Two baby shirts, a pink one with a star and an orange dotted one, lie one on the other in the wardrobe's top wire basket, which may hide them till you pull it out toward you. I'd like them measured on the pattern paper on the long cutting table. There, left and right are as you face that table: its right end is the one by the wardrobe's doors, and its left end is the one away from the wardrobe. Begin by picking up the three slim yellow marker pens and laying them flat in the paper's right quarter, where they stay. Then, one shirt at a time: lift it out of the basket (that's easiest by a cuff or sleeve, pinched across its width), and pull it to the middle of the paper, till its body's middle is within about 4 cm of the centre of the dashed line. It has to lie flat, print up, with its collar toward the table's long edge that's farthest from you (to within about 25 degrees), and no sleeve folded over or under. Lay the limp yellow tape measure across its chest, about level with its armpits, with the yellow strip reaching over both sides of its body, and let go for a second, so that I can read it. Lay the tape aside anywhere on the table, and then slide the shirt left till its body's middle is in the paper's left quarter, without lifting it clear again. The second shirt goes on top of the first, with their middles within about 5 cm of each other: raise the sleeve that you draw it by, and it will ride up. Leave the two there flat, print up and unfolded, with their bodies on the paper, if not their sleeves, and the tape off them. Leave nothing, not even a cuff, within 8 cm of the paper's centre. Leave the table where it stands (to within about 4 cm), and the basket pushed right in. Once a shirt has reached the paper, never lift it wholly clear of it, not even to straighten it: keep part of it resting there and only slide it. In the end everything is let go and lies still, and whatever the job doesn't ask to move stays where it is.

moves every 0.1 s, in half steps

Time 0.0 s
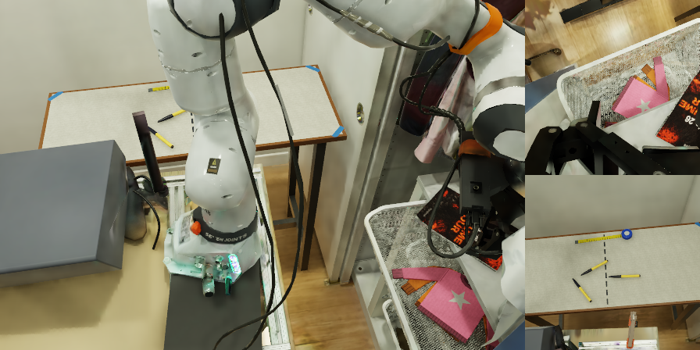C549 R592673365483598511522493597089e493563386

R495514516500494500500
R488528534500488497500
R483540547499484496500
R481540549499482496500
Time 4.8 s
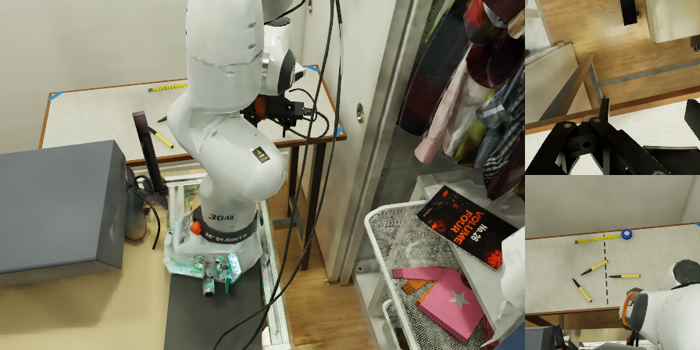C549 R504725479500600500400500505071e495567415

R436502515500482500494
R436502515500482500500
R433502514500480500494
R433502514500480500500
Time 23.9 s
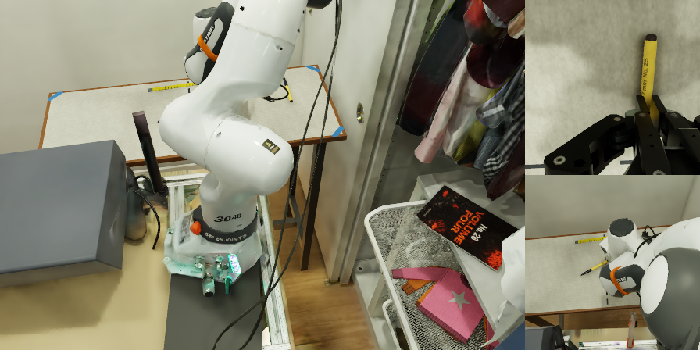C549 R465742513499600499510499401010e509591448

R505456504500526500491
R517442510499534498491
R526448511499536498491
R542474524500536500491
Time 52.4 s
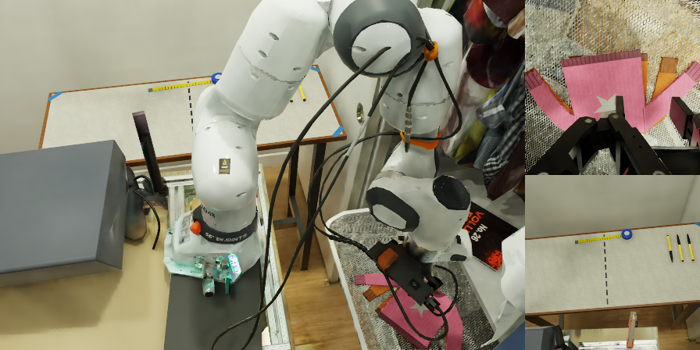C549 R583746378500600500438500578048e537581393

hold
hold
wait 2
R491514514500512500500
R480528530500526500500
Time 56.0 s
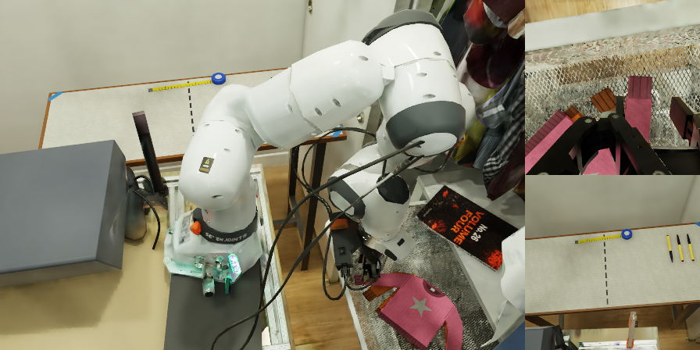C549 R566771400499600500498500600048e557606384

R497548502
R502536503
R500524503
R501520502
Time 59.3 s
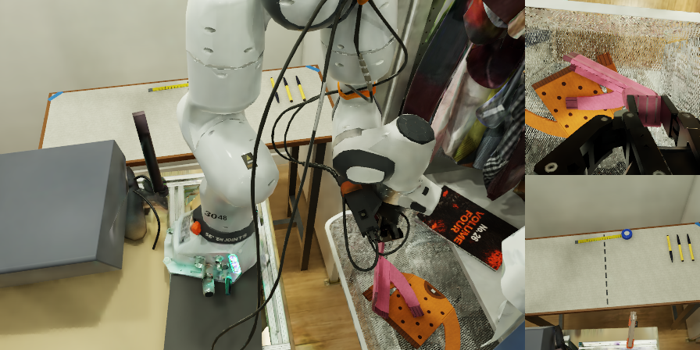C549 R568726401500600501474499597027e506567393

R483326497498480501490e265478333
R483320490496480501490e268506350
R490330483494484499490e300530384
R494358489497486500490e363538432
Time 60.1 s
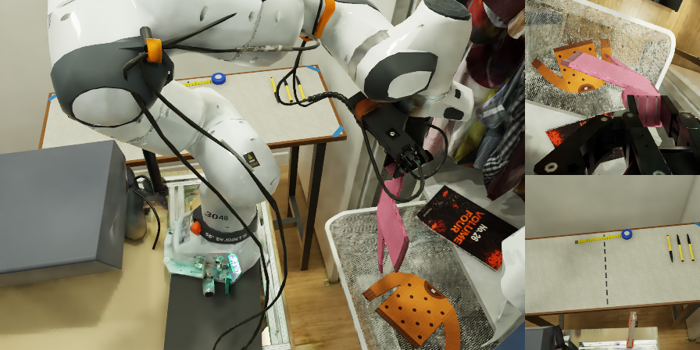C549 R566671404500600500452500588027e457573364

R493404565501486502490
R493410575501486502490
R486426585501486502490e508492511
R478438588500486500490e509490516
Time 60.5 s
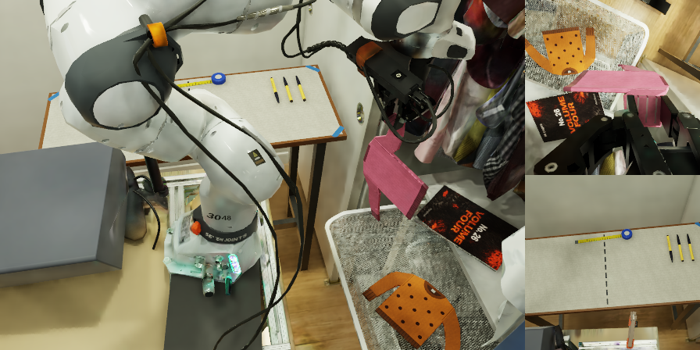C549 R564654420500600500443500582027e458573362

R478462581500488500490
R476476572501492502490
R479484563501492502490
R476486565500492500490
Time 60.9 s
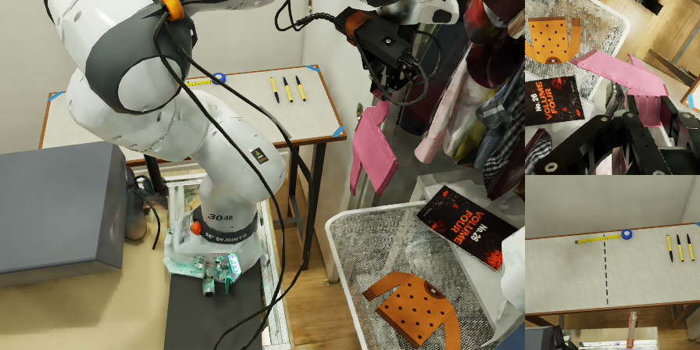C549 R559649434500600500437500578027e461571364

R471490569500492500490
R470496567501492502490
R473496567503492500490
R474496569502492499490
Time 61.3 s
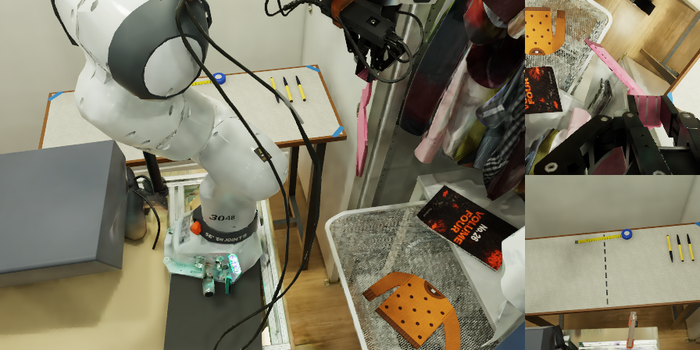C549 R553649447500600500433500574027e464569366

R473494567500492500490e511490524
R471494569500492500490e513488528
R471494569501492502490
R469496565501492502490
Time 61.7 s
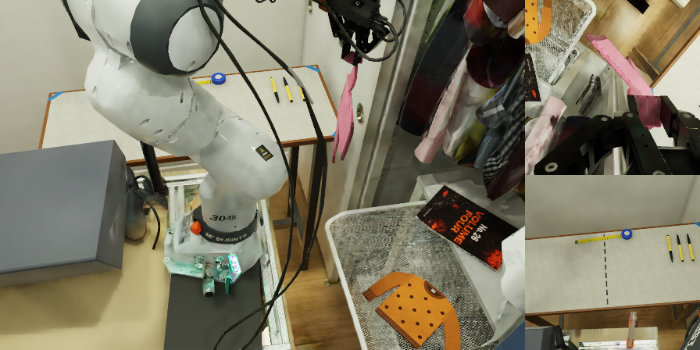C549 R547648460499600499428500570027e467567371

R466496565501494502490
R467496567502494499490
R467496567502494499490
R466498565
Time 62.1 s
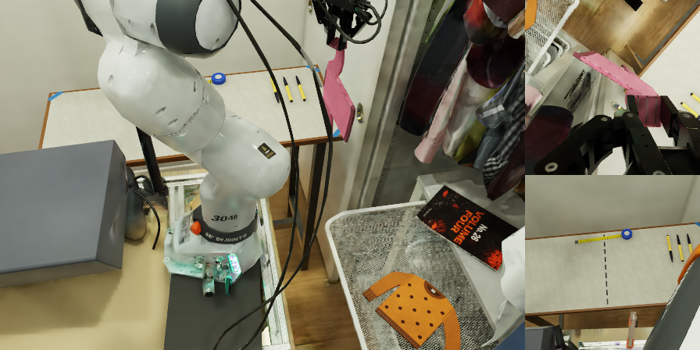C549 R540648473500600500425500567027e471566375

R464498566
R463496564
R462496563
R462496563
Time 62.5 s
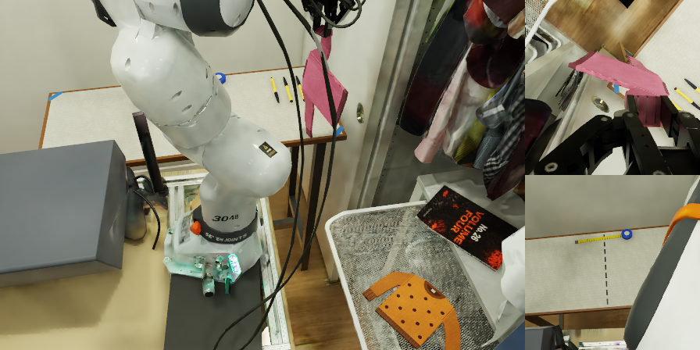C549 R533648485500600500425500567027e474564381

R460498564
R459498562
R459498562
R459498562
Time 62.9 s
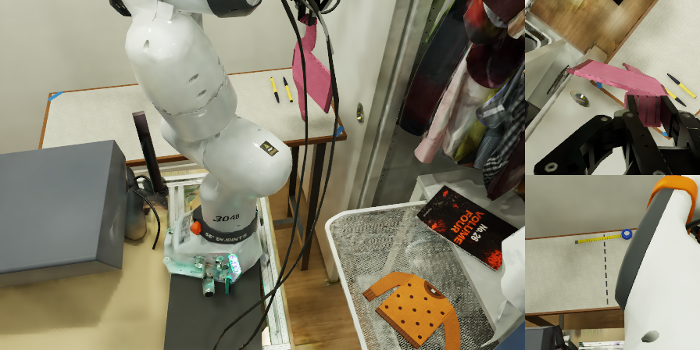C549 R525648497500600500425500567027e477563387

R459498562
R459498562
R458498561
R458498561
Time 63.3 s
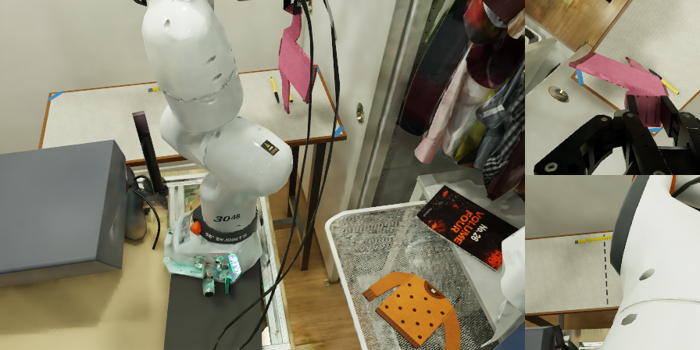C549 R517648509500600500425500567027e481563395

R459496562
R461496561
R457502559
R453506554
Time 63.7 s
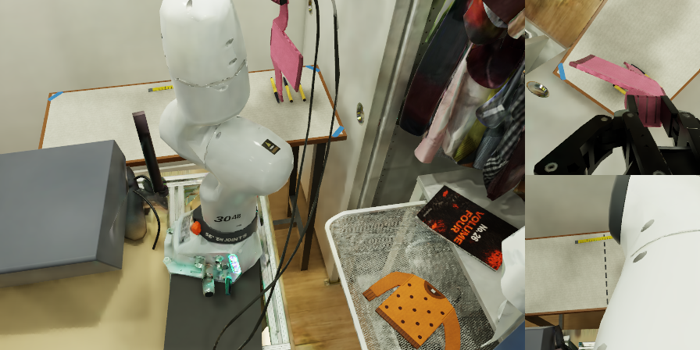C549 R509649521500600500425500567027e485563403

R451506551
R449518535
R443532520
R441538511
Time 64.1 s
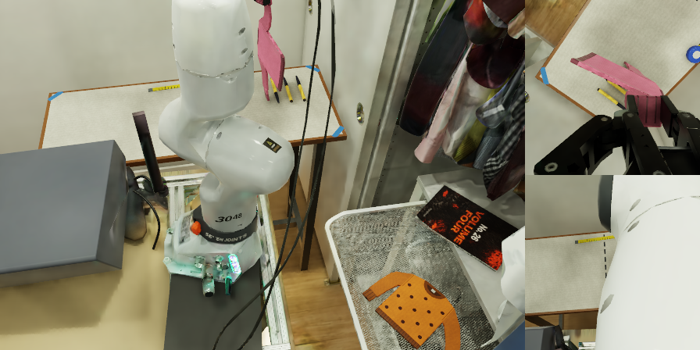C549 R498654527500600499425500567027e486564408

R442540505
R447542499
R449546498
R446546498
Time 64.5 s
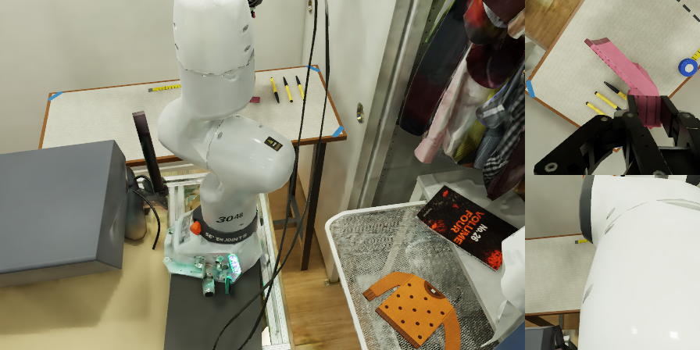C549 R487663526500600499425500567027e485565410

R446546495
R448546494
R449544495
R446544495
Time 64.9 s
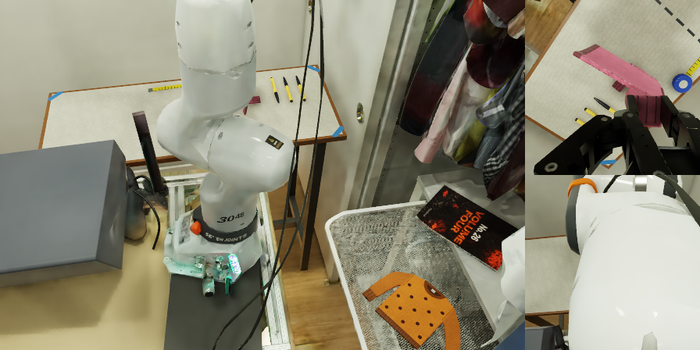C549 R477673524500600499425500567027e485565411

R446546495
R446546495
R448546496
R449546495
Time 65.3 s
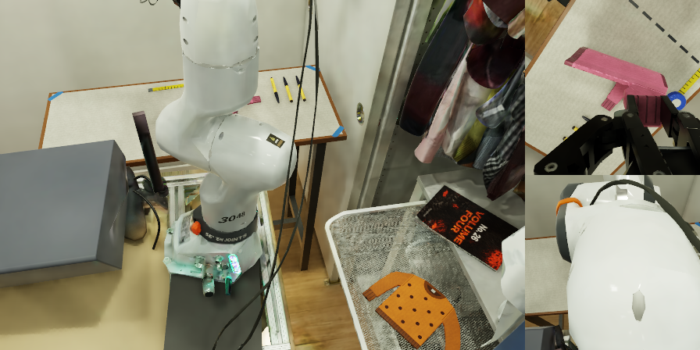C549 R467683523500600499425500566027e485566415

R448546494
R446546495
R446546495
R448546494
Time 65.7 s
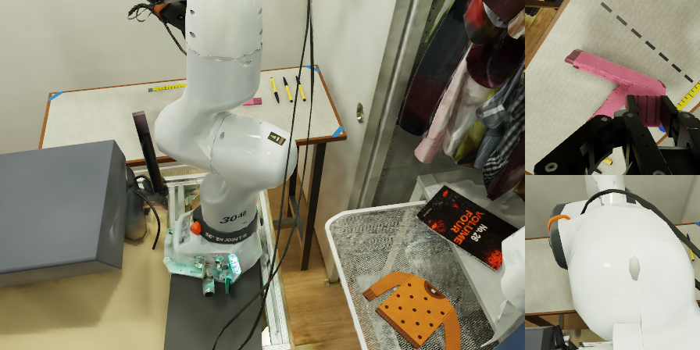C549 R456693521500600499425500566027e485568421

R448546494
R446544495
R446546495
R446546495
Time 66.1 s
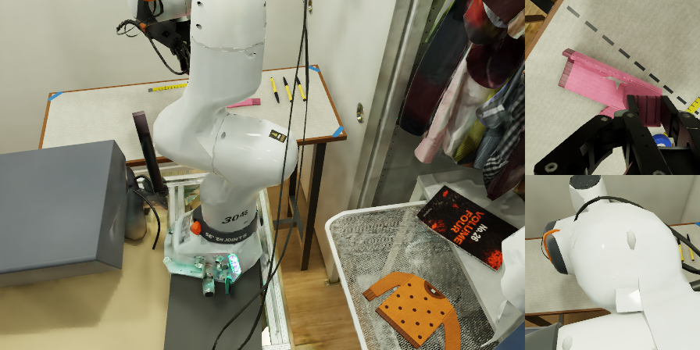C549 R446703519500600499425500566027e485571427

R448546494e505522541
R449546495e504524542
R449546498
R446546498
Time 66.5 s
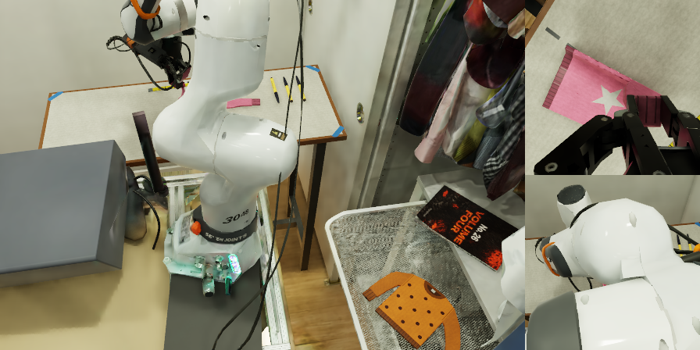C549 R436713517500600499425500566027e485576436

R445544496
R448544496
R448546496
R445550496
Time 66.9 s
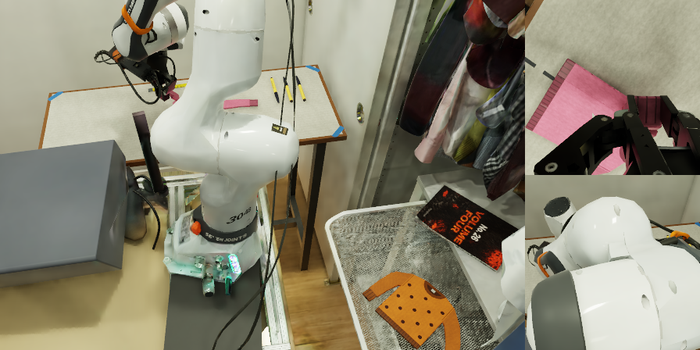C549 R426723515500600499425500566027e481581443

R448550496
R448544496
R446544495
R448542496
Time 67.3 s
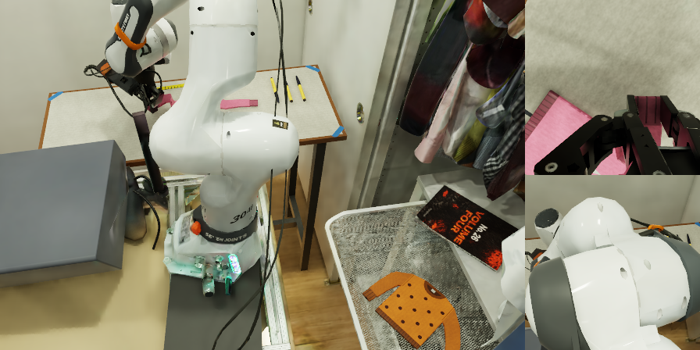C549 R416733513500600499425500566027e476588450

R453538497
R467526499
R473518500
R473514500
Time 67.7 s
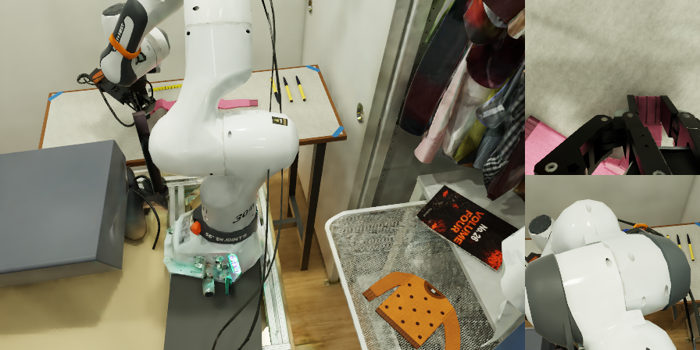C549 R409739512500600500425500566027e471593453

R469514498
R474512499
R481508501
R483506500
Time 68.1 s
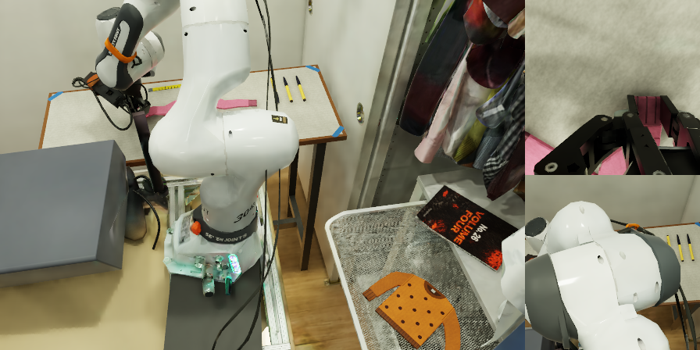C549 R406741511500600500425501566027e469595454

R482508499
R482508499
R483508500
R487502502501500502523
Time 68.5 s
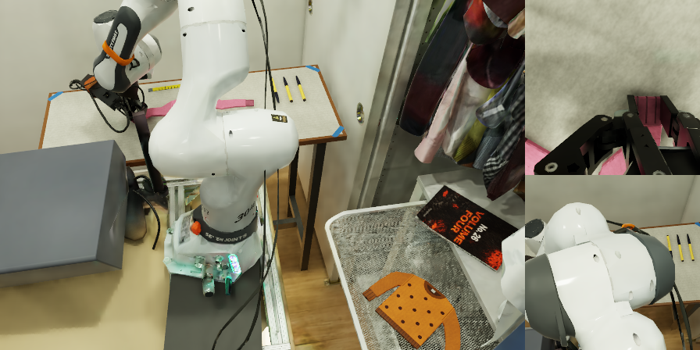C549 R403743511500600500425500566027e467596455

R491500502501500502523
R494498502500500500523e489498496
R494498499500500500515e489498496
R492498499500500500506
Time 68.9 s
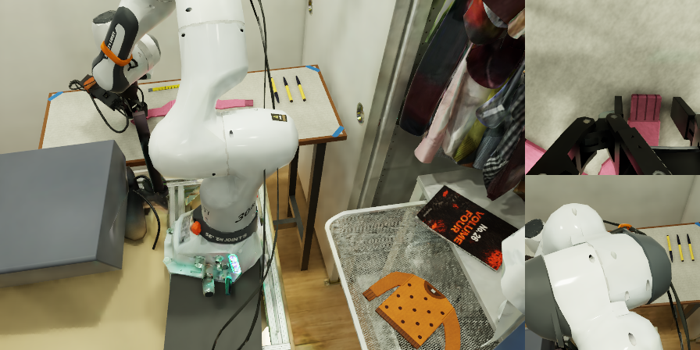C549 R403743511500600500425500566050e466597455

R494496499
hold
hold
hold
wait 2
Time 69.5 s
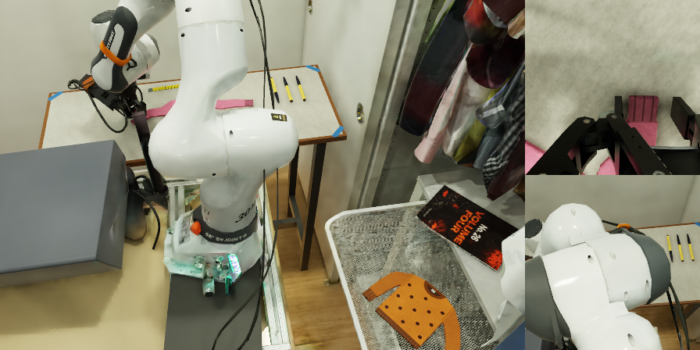C549 R402743511500600500425500567050e466596454

hold
hold
R501478502
R501456502
R518440511500504500500
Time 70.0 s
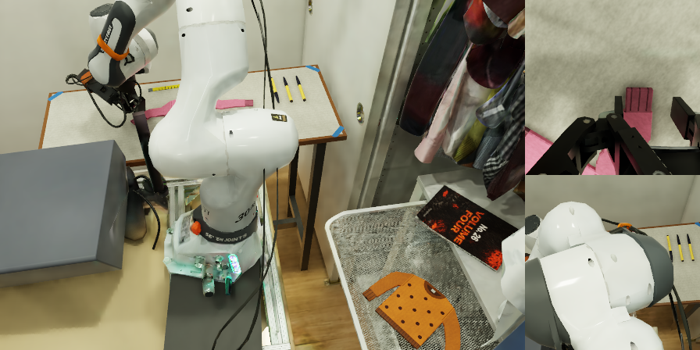C549 R403737512500600500426500567050e467593453

R534442522498508501500
R546466536498512501500
R547484537498514501500
R544494537500512500506
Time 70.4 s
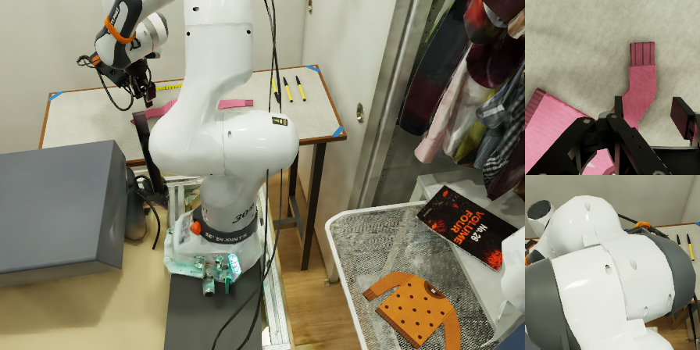C549 R412730519500600500432500574050e473589450

R547494540500512500506
R548492542500514500507
R548492542500514500500
R547492540500512500500
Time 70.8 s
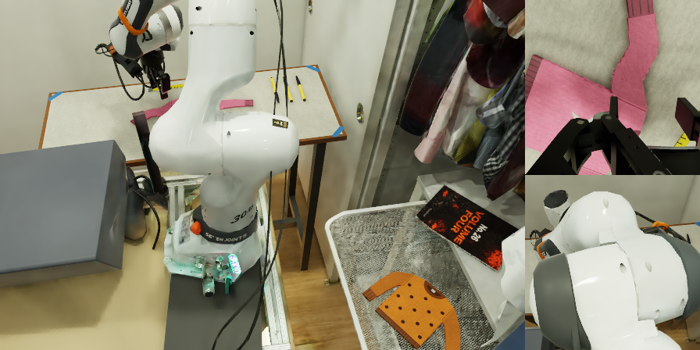C549 R423728528500600500440500580058e477589451

R548492542500512500500
R546494543498514501500
R546496543498514501500
R545496541500512500506e506508508
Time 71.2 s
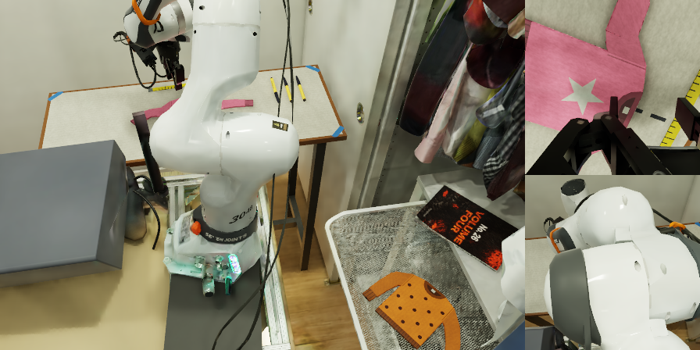C549 R434726536500600500449500586058e480590452

R547494540500512500506e505506506
R545494541500514500506
R548494544500514500500
R549496543500514500500
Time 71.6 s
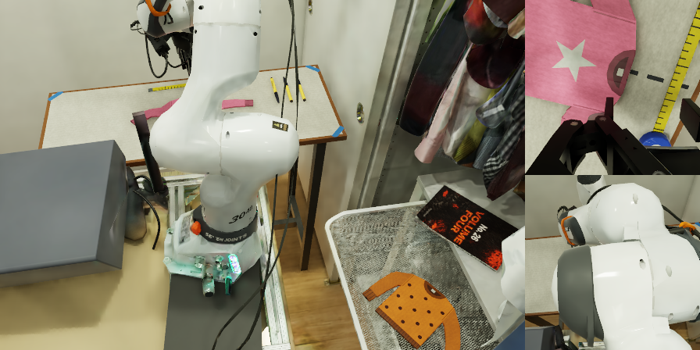C549 R444724545500600500458500591065e482592454

R548496542498514501500
R546494543498514501505
R544496542500512500505
R526500525500506500500
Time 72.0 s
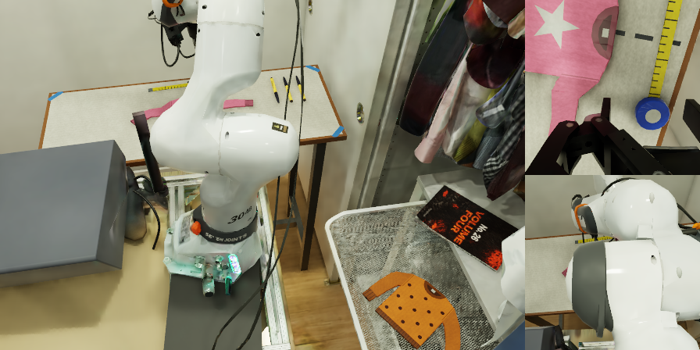C549 R454723553500600500467500594071e485594456

R520500520500506500500
R524498522500508500500
R530498527500508500500
R521502519
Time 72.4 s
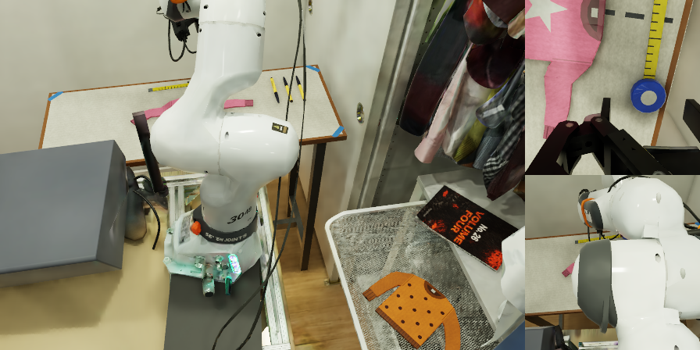C549 R459722557500600500471500596071e486596457

R512500513498504501500
R511500512
R512500513500504500500
R511502512
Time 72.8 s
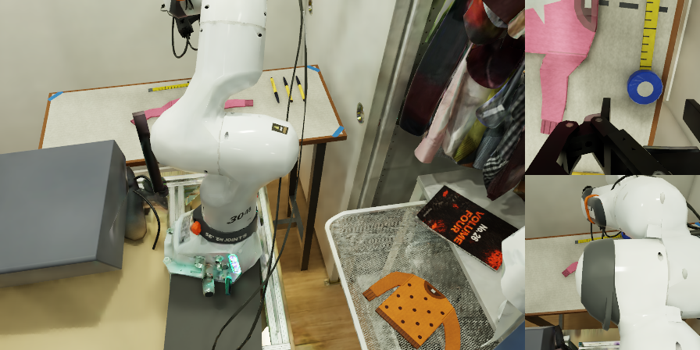C549 R461722559500600500473500596071e487597458

R511502512500504500500
R511500512
R510502510500504500500
R504504505
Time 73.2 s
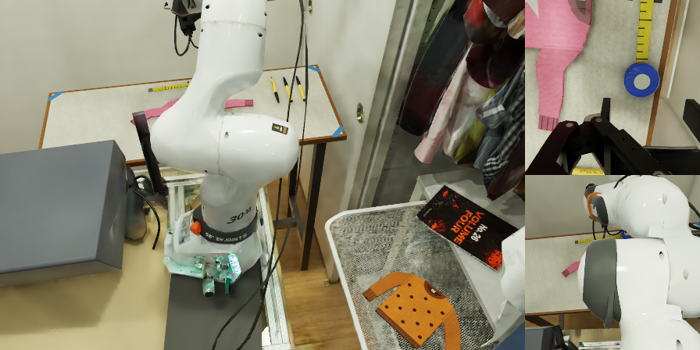C549 R463721561500600500476500597071e487598458

R501504502
hold
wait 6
R501518504
R499536506
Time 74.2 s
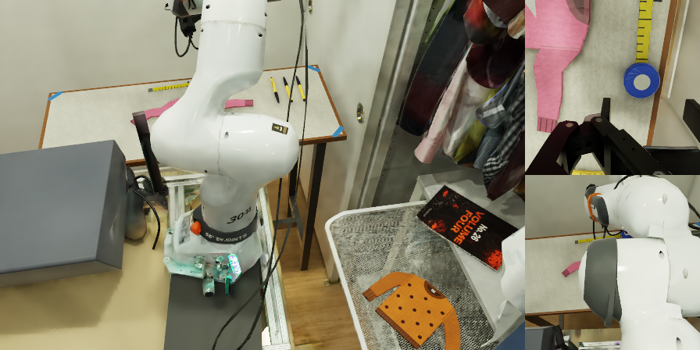C549 R463724561500600500476500597071e487599459

R499554508500502500500
R498554511
R499530508
R499524506
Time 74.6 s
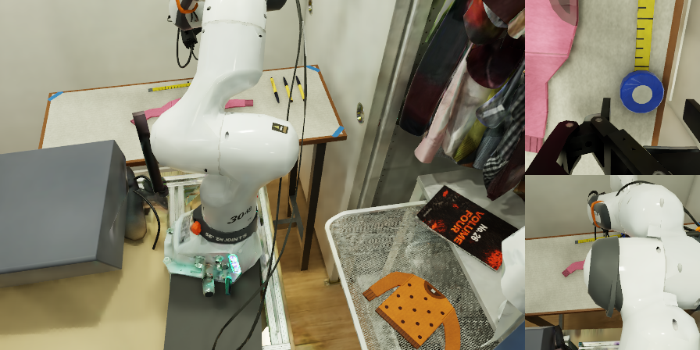C549 R463733563499600500477500597071e487606463

R500524503
R500534503
R500528503500502500500
R500516503
